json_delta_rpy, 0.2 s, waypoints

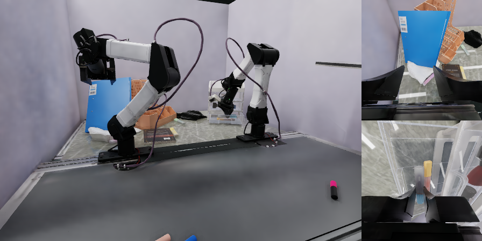R 317 -332 55, 42 14 -90, 82 -49 31, 22. L 229 390 280, 95 -7 -30, -7 -100 0, 86. Camera -677 316 307, 92 -31 -24, -32 -95 0

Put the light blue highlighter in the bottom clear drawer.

{"right": {"position": {"x": 13.5, "y": -2.9, "z": -14.6}, "rotation": {"roll": 0.3, "pitch": -3.1, "yaw": 1.7}, "grip": 0.00}, "left": {"position": {"x": 0.0, "y": 0.0, "z": -0.1}, "grip": 1.00}}
